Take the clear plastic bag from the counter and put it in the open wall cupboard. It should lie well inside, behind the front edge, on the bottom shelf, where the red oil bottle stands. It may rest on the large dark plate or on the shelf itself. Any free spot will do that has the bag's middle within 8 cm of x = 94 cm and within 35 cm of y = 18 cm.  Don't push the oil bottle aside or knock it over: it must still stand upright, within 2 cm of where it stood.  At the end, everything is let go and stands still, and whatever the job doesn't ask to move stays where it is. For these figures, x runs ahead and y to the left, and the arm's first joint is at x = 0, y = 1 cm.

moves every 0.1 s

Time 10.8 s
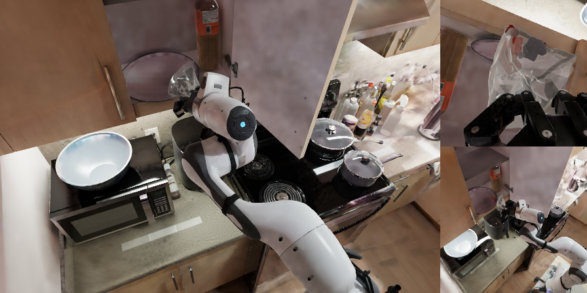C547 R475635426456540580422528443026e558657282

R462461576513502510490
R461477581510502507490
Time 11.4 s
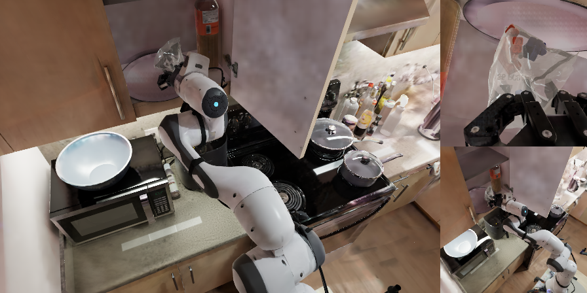C547 R459630458455526585418527449026e536665310

R475498558506500501490
R479501550505500501490
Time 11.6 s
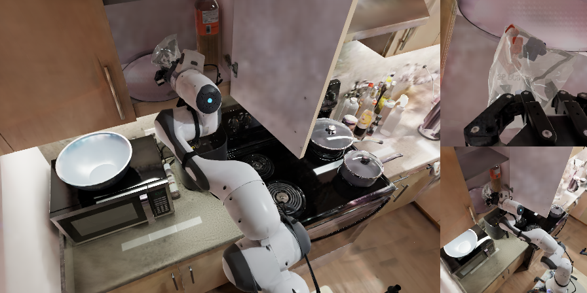C547 R455631466455524586418527450026e531670318

R481504543503499501490
R484506535
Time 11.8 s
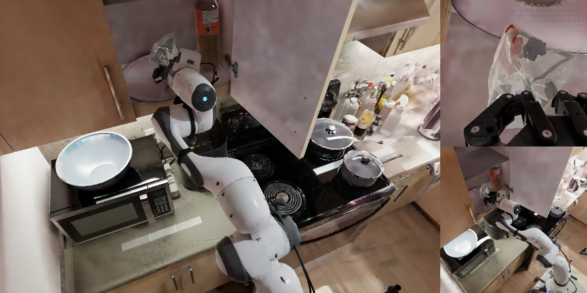C547 R453633470456523587418528451026e528673323

R487506529
R491505522
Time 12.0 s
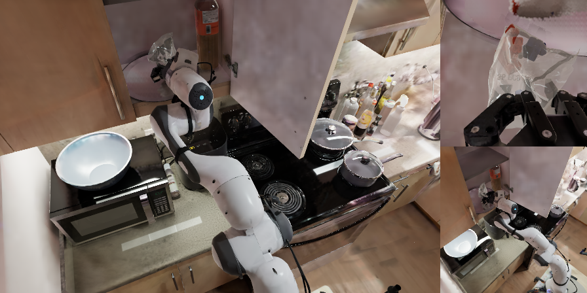C547 R451635475456523587418528451026e525678328

R494504517
R498502511
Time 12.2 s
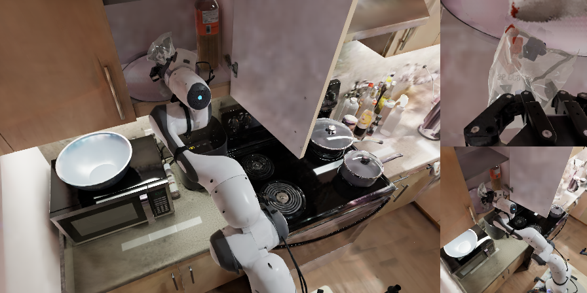C547 R449635477456521587418528451026e523682332

R500502507
R501502505
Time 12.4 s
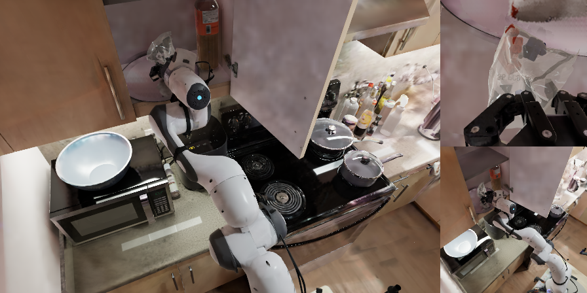C547 R449635478456521587417529451026e523684333

R502502504
R502502503
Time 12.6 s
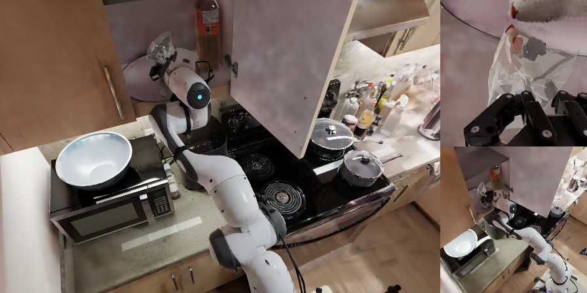C547 R449635478455521587418528451026e523684334

R502502503
R501502502
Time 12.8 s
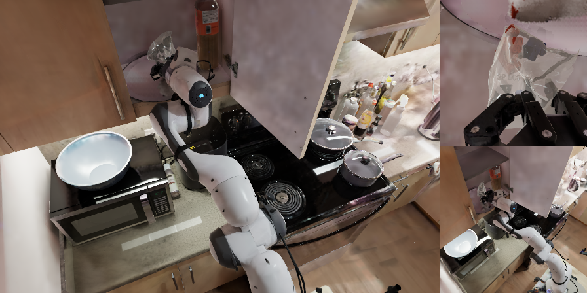C547 R449635479454521586418528450026e523685335

R500502501
R500503500
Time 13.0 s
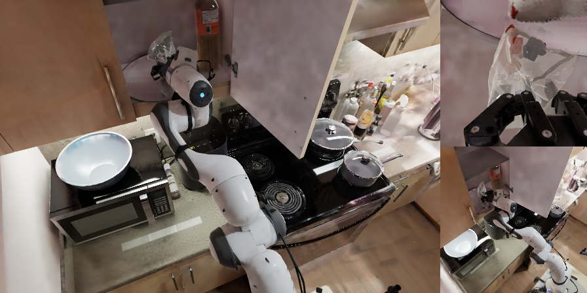C547 R450635479454522586418528450026e523685335

R500502500
R500502500
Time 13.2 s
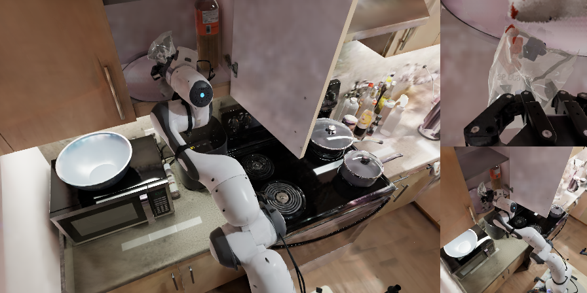C547 R450635479454522586418528450026e523685335

R500502500
R500502500
R500502500
R500502500
R500502500
R500502500
R500502500500501500540
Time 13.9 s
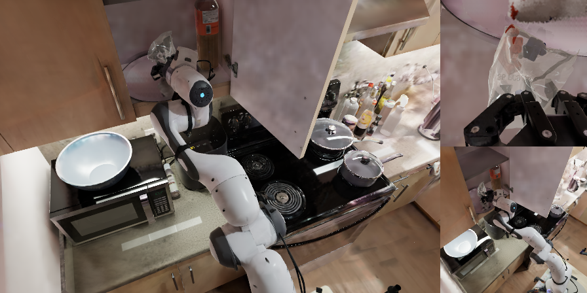C547 R449635479454522586418528450026e523685335

R500502499500501500540
R500502499500501500540
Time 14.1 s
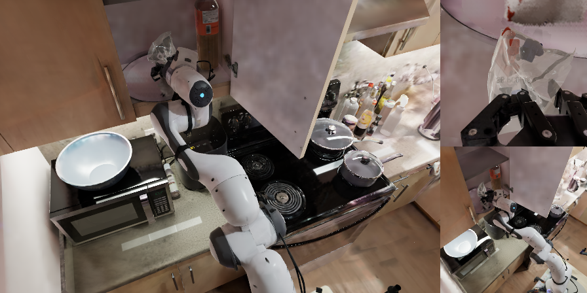C547 R449637479454522586418528449039e523685335

R501499498501500500540
R501493496502500501540
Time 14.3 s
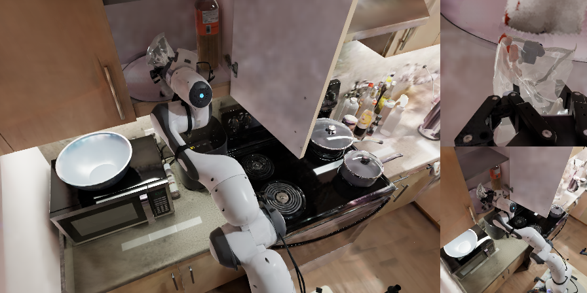C547 R449638480454523586418528449053e523685335

R502490495502500501535
R506489486501500500525
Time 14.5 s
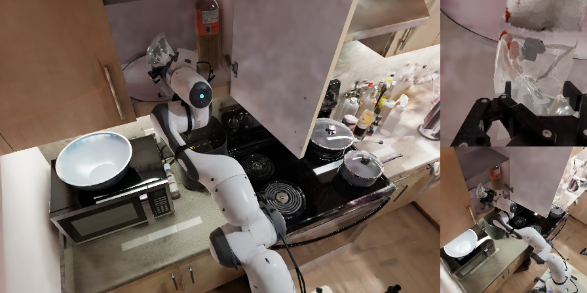C547 R449637480454522586418528450072e523685335

R511490478501500500516
R518490465500500499507
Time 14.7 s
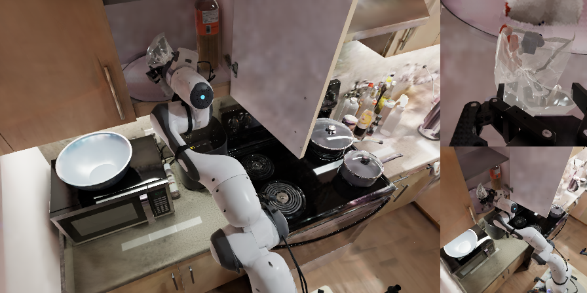C547 R450635478454520586418527450088e524682333

R525490454
R531490442
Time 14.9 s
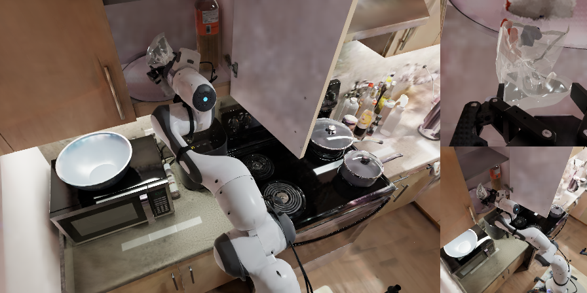C547 R452631471454519587418528450088e528675324

R535491434
R536493433
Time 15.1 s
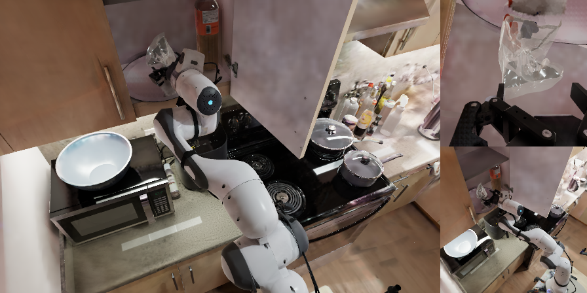C547 R455628465454519587418529450088e531669318

R534496435
R529500445
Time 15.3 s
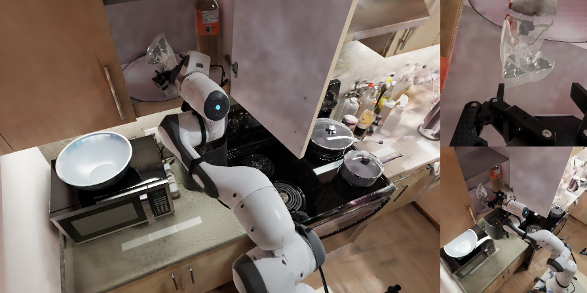C547 R461625453454520586419530450088e539663306

R523502456
R515504473
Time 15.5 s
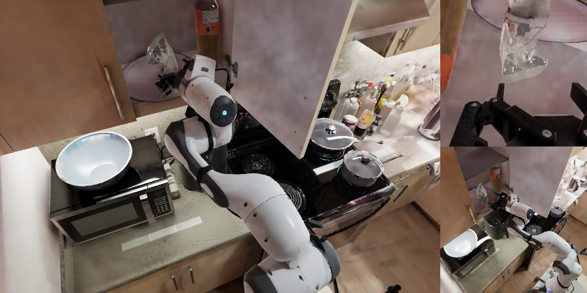C547 R464624446454522586419530449088e544660300

R508505487
R503504496
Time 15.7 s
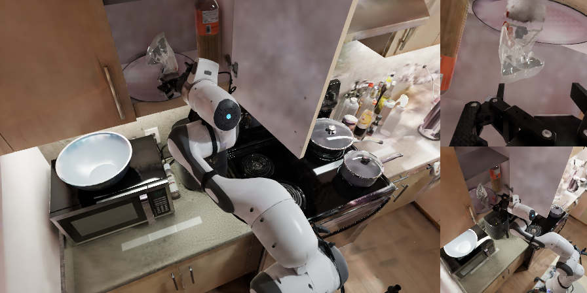C547 R466625444453523586419529448088e546659297

R500502502
R499499503
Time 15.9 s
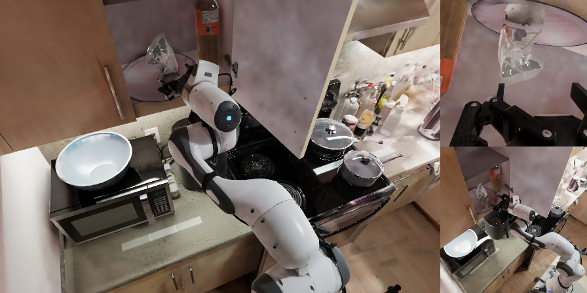C547 R466626443454523586419529448088e546659296

R499496504
R500495503
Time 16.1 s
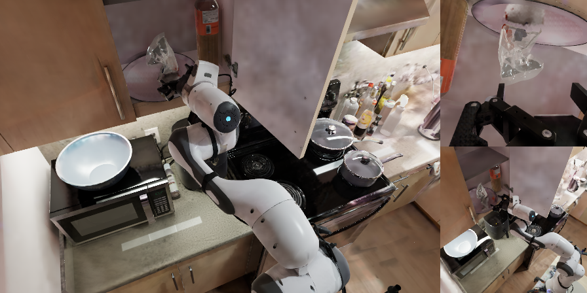C547 R466626443454522586419529449088e546659296

R500496503
R500497504
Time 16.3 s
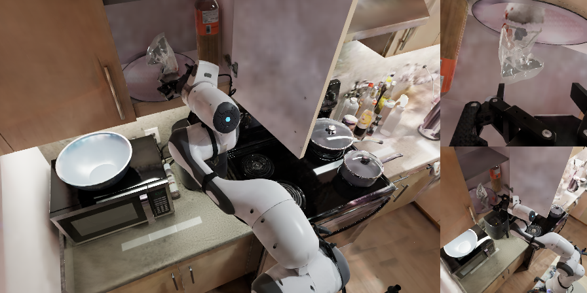C547 R466626443454522586419528449088e546659296

R500497504
R500498504
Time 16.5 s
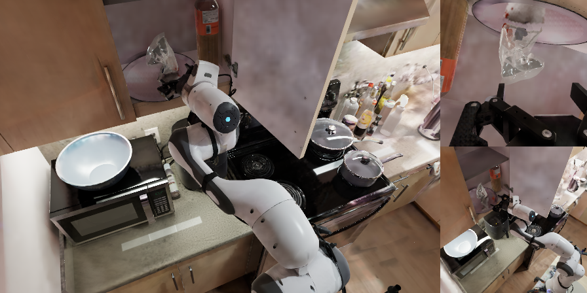C547 R466626443454522586418528449088e546659296

R499498503
R499498503
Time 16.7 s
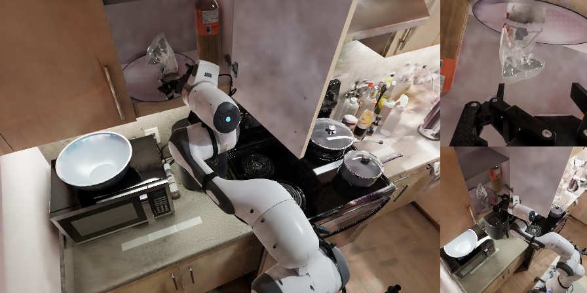C547 R466626444454522586418528449088e546659296

R499498503
R499498502
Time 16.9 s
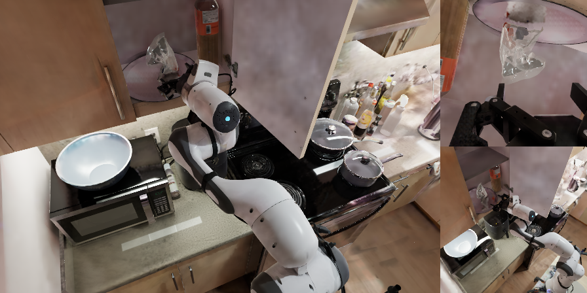C547 R466626444454522586418528450088e546659297

hold
hold
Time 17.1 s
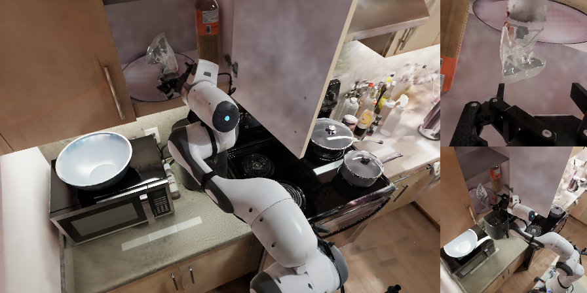C547 R466625444454521586418528450088e546659297

hold
hold
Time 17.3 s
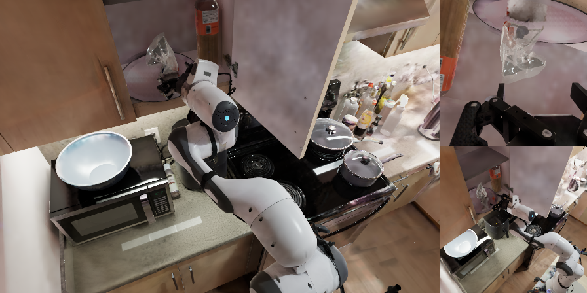C547 R465625444454521586418528450088e546659297

hold
hold
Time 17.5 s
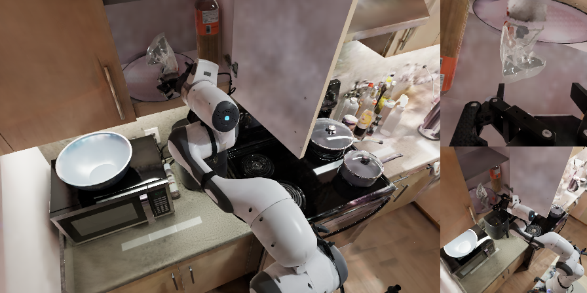C547 R465625444454521586418528450088e546659297

hold
hold
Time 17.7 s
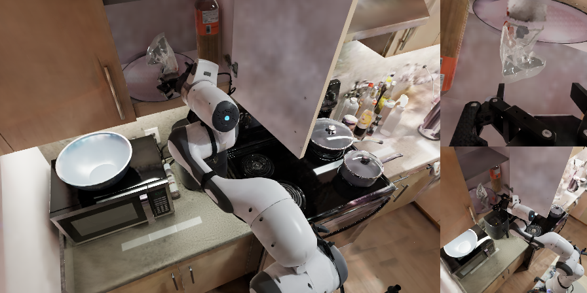C547 R465625444454521586418528450088e546659297

hold
hold
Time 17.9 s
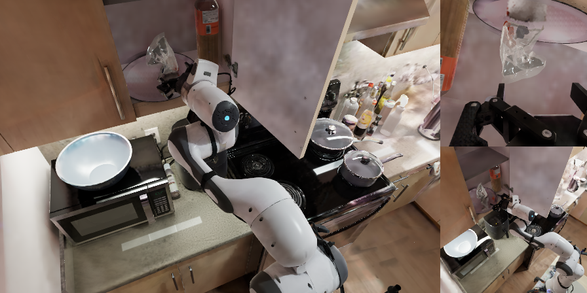C547 R465625444454521586418528450088e546659297

hold
hold
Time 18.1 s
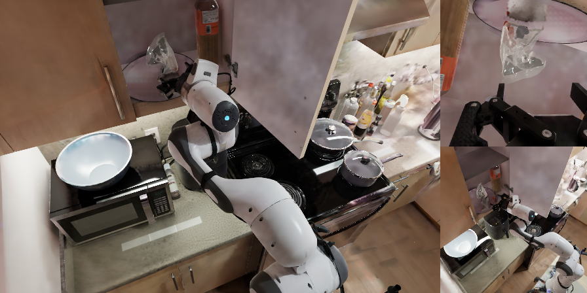C547 R465625444454521586418528450088e546659297

hold
hold
